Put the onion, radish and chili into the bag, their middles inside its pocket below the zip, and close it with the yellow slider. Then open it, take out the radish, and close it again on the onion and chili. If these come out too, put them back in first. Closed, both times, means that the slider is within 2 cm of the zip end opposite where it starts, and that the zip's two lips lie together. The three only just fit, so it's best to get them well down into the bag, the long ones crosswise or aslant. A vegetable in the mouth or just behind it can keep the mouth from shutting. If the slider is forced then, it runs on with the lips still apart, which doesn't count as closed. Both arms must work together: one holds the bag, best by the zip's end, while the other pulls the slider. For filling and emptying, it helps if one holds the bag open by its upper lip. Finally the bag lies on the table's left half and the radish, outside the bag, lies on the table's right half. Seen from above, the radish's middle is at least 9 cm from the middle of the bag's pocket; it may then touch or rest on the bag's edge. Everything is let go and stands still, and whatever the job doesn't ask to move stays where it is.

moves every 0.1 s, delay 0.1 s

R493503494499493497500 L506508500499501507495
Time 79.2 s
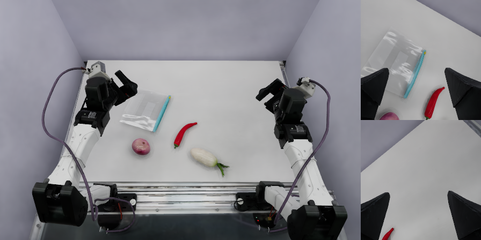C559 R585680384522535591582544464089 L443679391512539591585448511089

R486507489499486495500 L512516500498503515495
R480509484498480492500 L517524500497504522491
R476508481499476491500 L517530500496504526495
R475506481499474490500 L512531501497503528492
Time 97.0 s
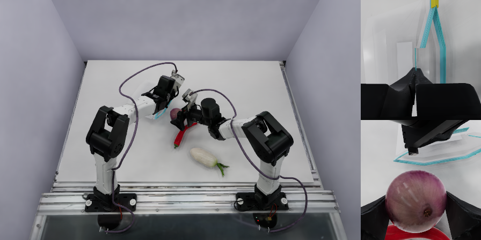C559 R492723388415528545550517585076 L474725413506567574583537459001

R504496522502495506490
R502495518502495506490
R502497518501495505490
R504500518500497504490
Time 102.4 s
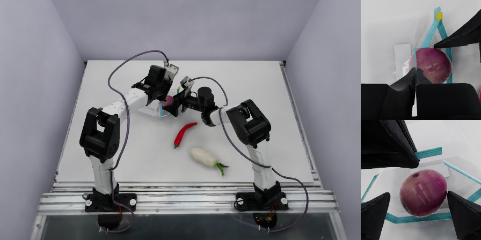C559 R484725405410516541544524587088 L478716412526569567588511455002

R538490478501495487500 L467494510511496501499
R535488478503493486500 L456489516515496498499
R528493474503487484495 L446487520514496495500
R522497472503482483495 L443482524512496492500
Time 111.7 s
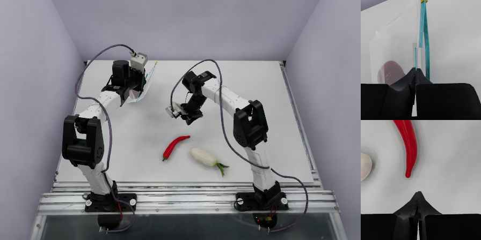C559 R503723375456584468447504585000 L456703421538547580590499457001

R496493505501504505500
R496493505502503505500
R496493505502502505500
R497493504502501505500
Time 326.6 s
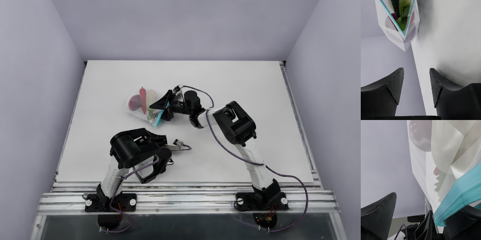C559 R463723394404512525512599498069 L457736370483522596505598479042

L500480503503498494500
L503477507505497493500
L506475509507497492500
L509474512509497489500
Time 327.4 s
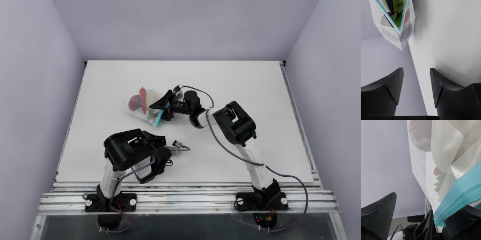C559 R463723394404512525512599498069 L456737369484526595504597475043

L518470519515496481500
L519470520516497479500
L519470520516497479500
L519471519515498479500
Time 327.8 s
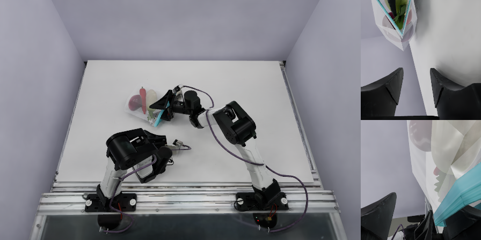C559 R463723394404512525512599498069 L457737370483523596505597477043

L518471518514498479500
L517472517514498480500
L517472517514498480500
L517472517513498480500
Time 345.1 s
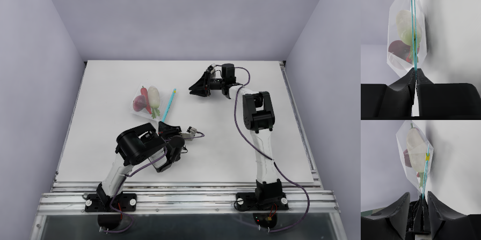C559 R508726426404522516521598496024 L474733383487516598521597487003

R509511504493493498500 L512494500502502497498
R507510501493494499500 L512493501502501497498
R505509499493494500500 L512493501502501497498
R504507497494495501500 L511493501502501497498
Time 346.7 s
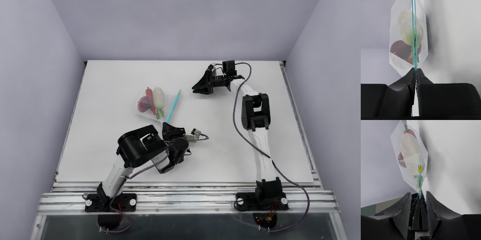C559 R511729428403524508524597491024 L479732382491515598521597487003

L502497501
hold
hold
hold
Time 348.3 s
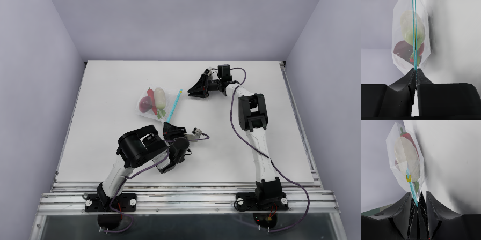C559 R505734427404525509524596487024 L480732382491514599522597488003

R483489507504503500500
R487490507504502499500
R486492506504502499500
R485494505504501499500
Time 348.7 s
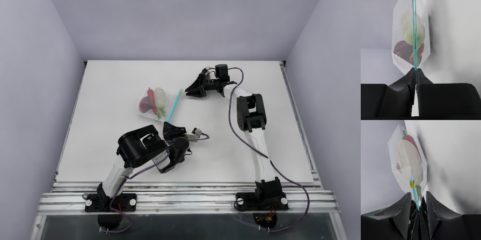C559 R502733427404524511523596487024 L480732382491514599522597488003

R484494506504501499500
R484494506504501500500
R485496506504501500500
R487499505
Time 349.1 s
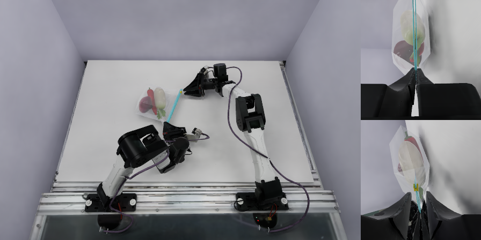C559 R500731428404524511523597489024 L480732382491514599522597488003

R489501505502501499493
R491501505502501499493
R491500505502501499495
R492500504
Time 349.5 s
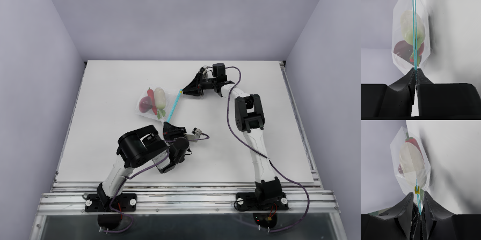C559 R499732428404524511523597489018 L480732382491514599522597488003

R492500504
R493501503
R495502501501501499491
R498502500500501499491
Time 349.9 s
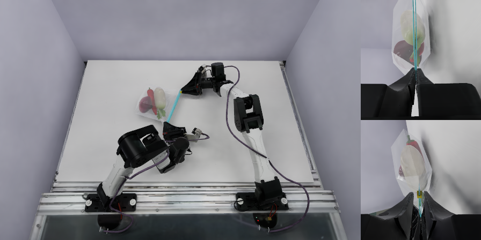C559 R497731429404524512523597491016 L480732382491514599522597488003

R501502500499501499494
R502501500
R502501500
R502501500
R502501500499500500492
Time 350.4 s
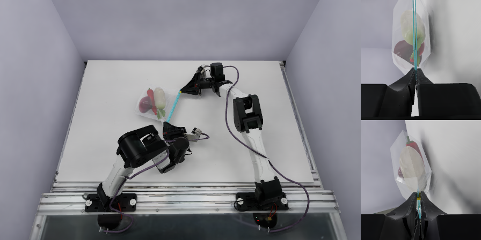C559 R496732429404525512524597491008 L480732382490514599522597488003

R502501500499500500492
R502501500500500500494
R501501499500500500494
R501501499500500500494
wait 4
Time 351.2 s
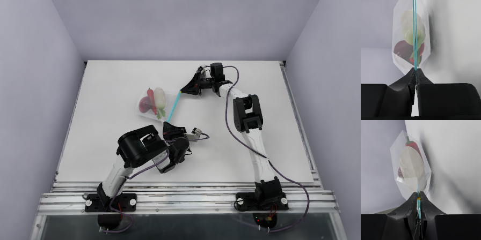C559 R497732429404525512524597490006 L480732382490514599522597488003

hold
hold
hold
hold
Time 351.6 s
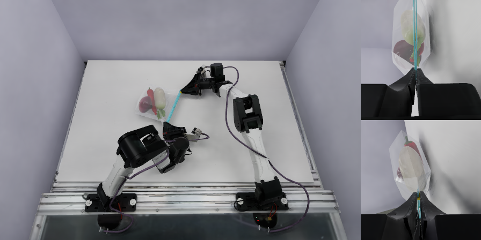C559 R497732429404525513524597489006 L480732382490514599522597488002

hold
R500498500
R499498500
R500498500
R500498500
hold
R500498500
R498498494
R496498489
R493498481
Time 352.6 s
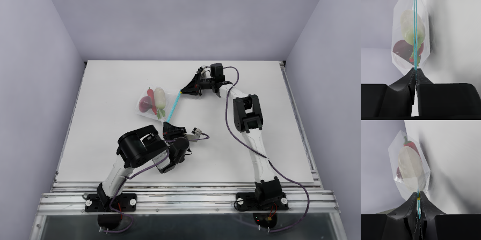C559 R497733428404525512524597489006 L480732382491514599522597488002

R490496477
R486495473
R482494471 L498498500
R480495470 L498498500
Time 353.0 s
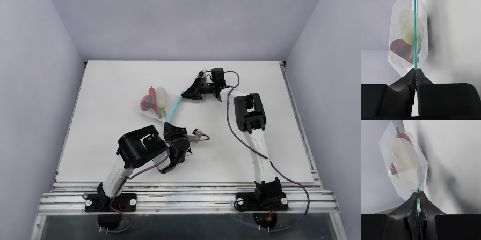C559 R496733420404526513524596489006 L481732381492515599521597487002

R480495469 L498498500
R480496469 L498498500
R480496468 L498498500
R480497469 L498498500
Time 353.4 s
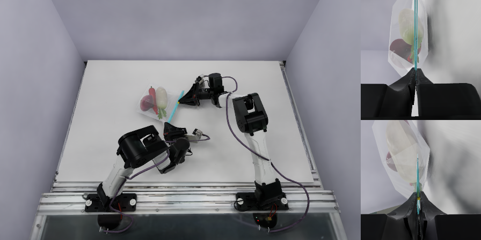C559 R494733412404526513524596489006 L481732381492515599521597487002

R480498468 L499498500
R480499466
R481500466
R481501466
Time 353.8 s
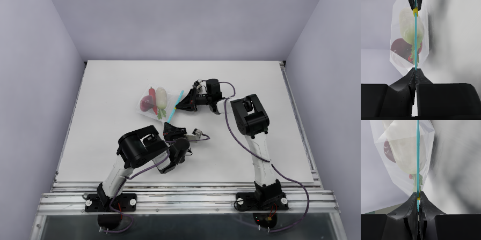C559 R490732404404525514524597491006 L481732381491515599521597488002

R482501469
R485502475
R486502479
R488503482
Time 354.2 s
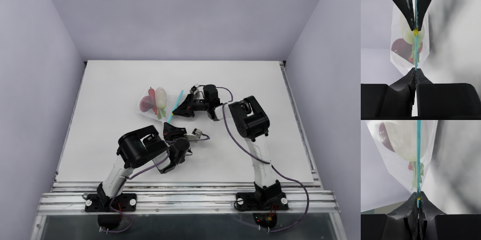C559 R486732395404524513523597492006 L480732381490514598521597488002

R489503483
R490503484
R490504485
R490504486
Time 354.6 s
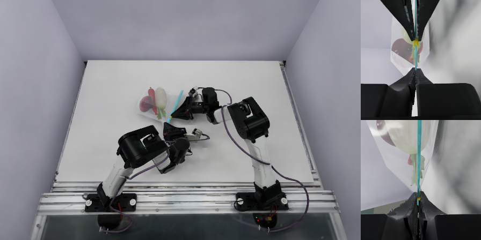C559 R485731392404524513523597492006 L480732381490514598521597488002

R490504486
R491504487
R492504490
R493504493
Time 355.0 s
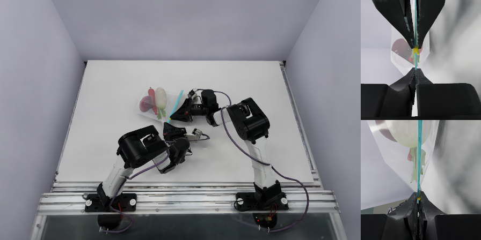C559 R484731389404524513523597493006 L480732381490514598521597488002

R493504494
R494504495
R494504495
R494504495
R496504496
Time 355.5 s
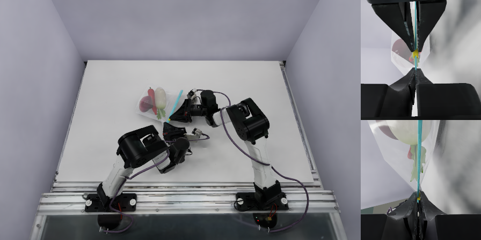C559 R483731388404523512523597493007 L480732381490514598521597488002

R498505498 L502500499
R499505499 L502500499
R500505501
R501505501
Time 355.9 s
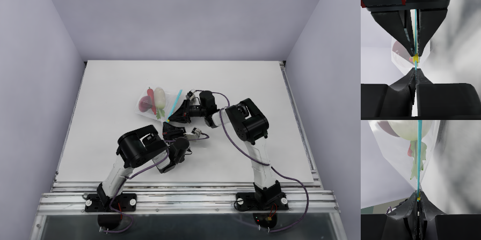C559 R482731387404523512523597493007 L479732382489514598521597488002

R501504501
R501504501
R501504501
R501504501
R501504501
R501504501
R501504501
R500504500 L501500500500501499514
R501504500 L501500500500501499511
R501504500 L501500500500501499509
R502500500 L497503499
L496504499
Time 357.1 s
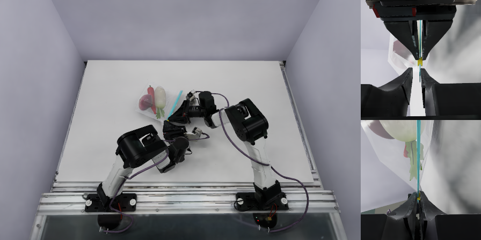C559 R482732387404525513524597490007 L481731382492514599524596488013

L496504498
L496504498
L496504497
L496504496
L495504495
L494503494
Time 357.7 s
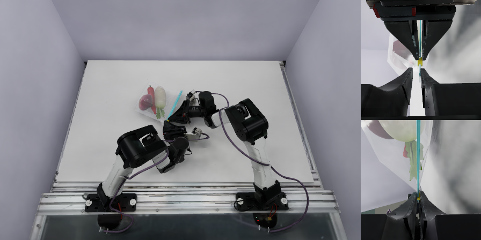C559 R482732387404525513524597490007 L481731382493514599524596488013

L494503493
L494502495499498502500
R499498500 L494502496500497502500
R499498500 L494502497500497502500
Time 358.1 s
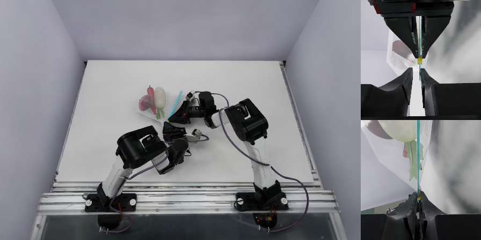C559 R482733387404525512524597491007 L481731381494514599523596488013

R499498501 L494502497500497502500
R500498501 L494502497500497502500
R500498501 L494502497499497502500
L494502498499497502500
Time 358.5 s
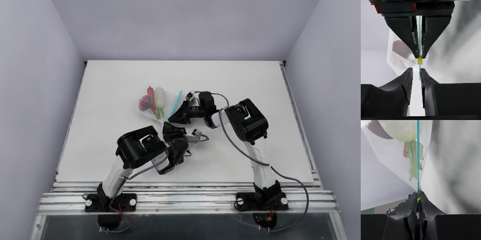C559 R482733387404525512524597491007 L481731381494514599524596488013

L494502498499497502500
L495502498499497502500
L495502498499497502500
L495502499499498502500
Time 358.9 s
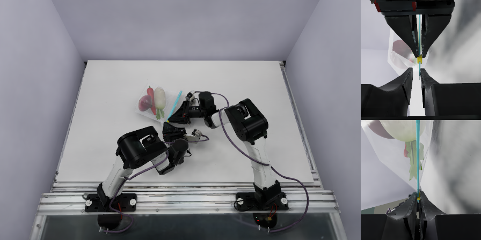C559 R482732386404525512524597491007 L480731380493514599524596488013

L496502500
L498502501
hold
hold
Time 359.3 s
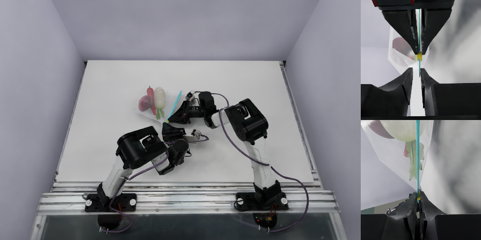C559 R482732386404525512524597491007 L479731380491514599523597489013

L502501500
L502501501
L502501501
L502501501
L502501500
L503501500
L502501500
L502502500
L501503499
L501503499
L501504499
L501503499500501500495
L500503499500501500495
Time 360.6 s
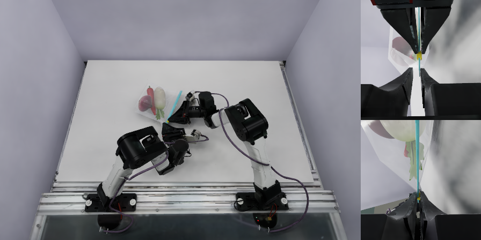C559 R482732387404525512524597491007 L479731380491514599522597488011

L500503499500500500489
L499502500500500500494
hold
hold
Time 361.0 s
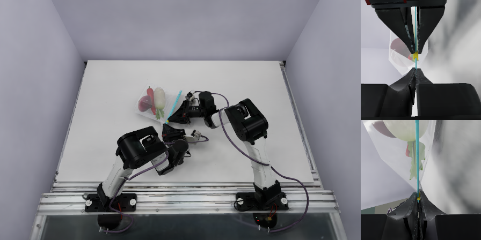C559 R482732387404524512523597491007 L479732380492515599522597487002

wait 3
R500502499
R499502497
R498501495
R498501492
R498501491
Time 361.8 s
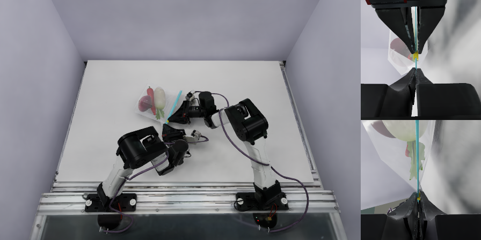C559 R482732386404524512523597491007 L480732379492515599522597487002

R498500491
R496499491 L500498500
R496498490 L500497501
R496498490 L500497501
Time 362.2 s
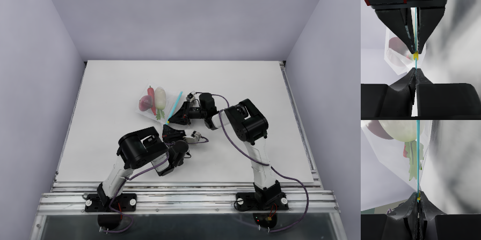C559 R482733386404524513523597491007 L480733379492515599522597487002

R496498491 L500497501
R496498492 L500497501
R496498493 L500498501
R496498493 L500498501
R496498492 L500498501
R497498493 L501498501
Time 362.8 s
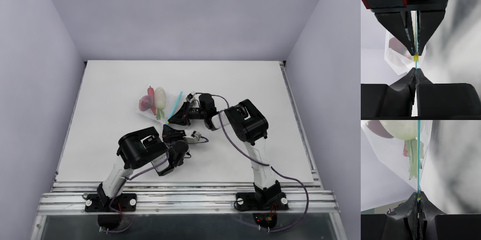C559 R482733385404525514523597491006 L480733379492515599522597487002

R497499494 L501498501
R499499497 L501498501
L502498501
L502498501
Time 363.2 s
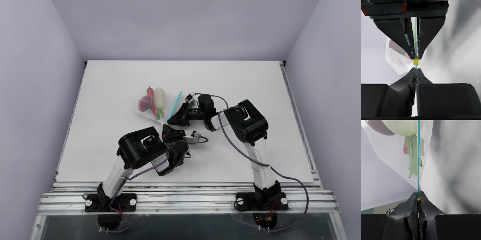C559 R481733384404525513524597492006 L479733379491515599522597487002

L502498501
L502498501
L502498501
L502498501
L502499501
L502499501
R499500497 L502499501
R499500496 L502499501
R498501494
R498501494
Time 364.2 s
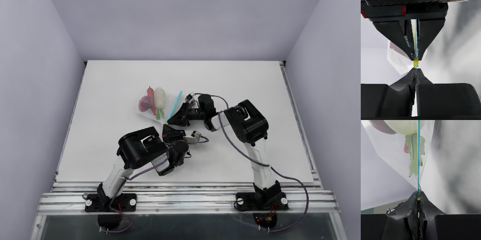C559 R481732383404525513524597492006 L480732379491514599522597488002

R498502495
R498501496
R498501496
R498501496
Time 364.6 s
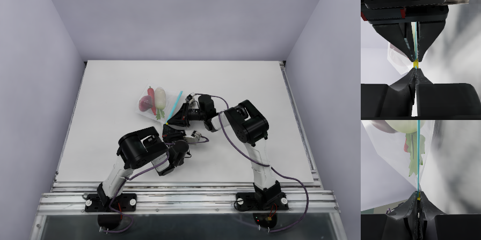C559 R481732383404525514524597491006 L480732379492515599522597488002

R498501496
R498501496
R498501496
R498501496
R498501496
R498501496
R498501496
R498501497
R498501497
R498501497
R499501497
R499501497
R499501497
R499501497
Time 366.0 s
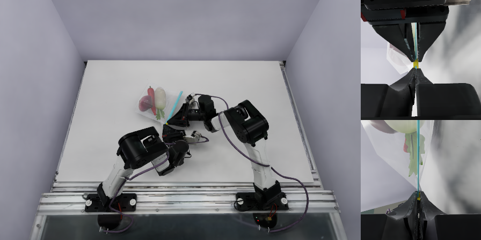C559 R481732383404525515524597491006 L479733379491515599522597488002

R499500498
R499501498
R499501498
R499501498
R499500498
R500501498
R500501498
R500500498
R500501499
R501501501
R501501502
R502500503
R502500503 L500500500501500500514
R501500503 L500499499501500500509
R501500503 L500499498500500500507
R501498504 L500501497
R501499503 L500502496
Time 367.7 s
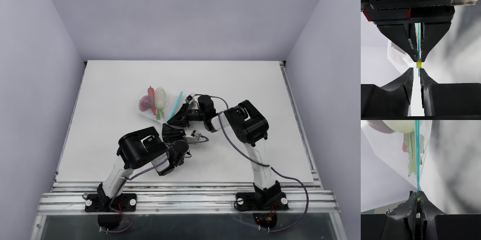C559 R481733383404526514524597490006 L479732379490514599522597489011

R501499503 L499502495
R502500503 L499503495
R502500503 L499503496
R502501503 L499503496
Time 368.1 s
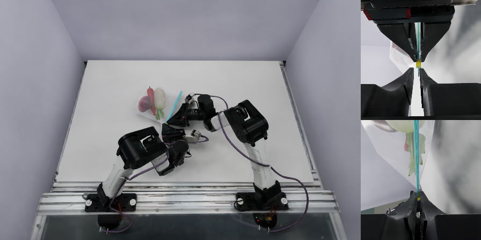C559 R481732383404525513524597491006 L479732379490513599522597489010

R502501503 L498503496
R502501503 L499503496
R502501503 L498504496
R502501503 L498504497
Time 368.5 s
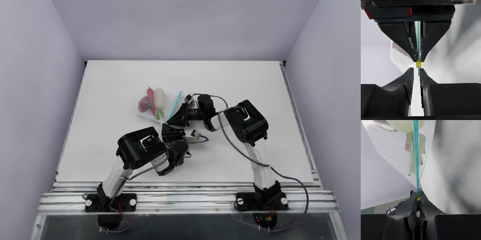C559 R481732383404525512524597491006 L479731379490514599523597489010

R502501504 L498503498
R502500504 L498503498
R502500504 L498502499
R502500504 L498502499
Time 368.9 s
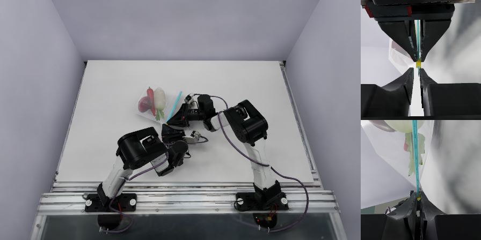C559 R481733382404525511524597491007 L479732378491514599522597488010

R502499504 L498502499
R501500504 L498502499
R501500504 L498502499
R501499504 L499502499
R501499504 L499502499
R501499503 L499502499
R501500503 L499502499
R501500503 L499502499
R501500503 L499502499
R500499502
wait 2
R500499502
R500499502
R500499502
R500499502
R500498502
R500499502 L498501499
R500499502 L497501497
R500499501 L497502496
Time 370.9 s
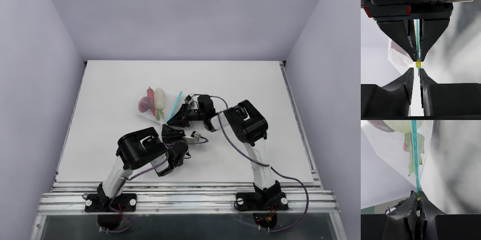C559 R481733382404525512524597491007 L479732378491515599522597487010

R499498501 L498501496
R499497500 L499500498
R499497500 L500500499
R500497500 L500499499
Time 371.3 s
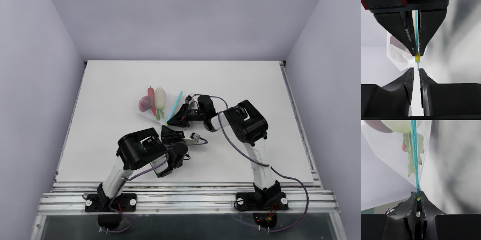C559 R481733383404526513524596490007 L478733377491515598521597487010

R500497500
R499497500
R499497500
R499497500
R500497500 L501499501501500498491
